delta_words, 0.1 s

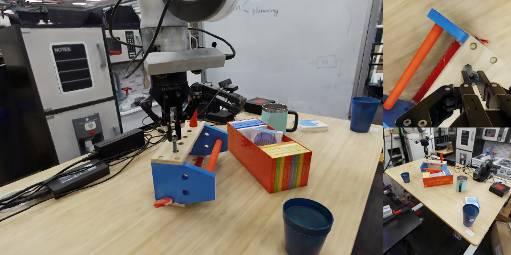R -48 199 481, 1 100 0, -94 0 -35, 16. Camera 360, -2 36 93, 100 5 0

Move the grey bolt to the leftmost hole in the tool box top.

R left 1 down 7 away 1 tipaway 0 close 16
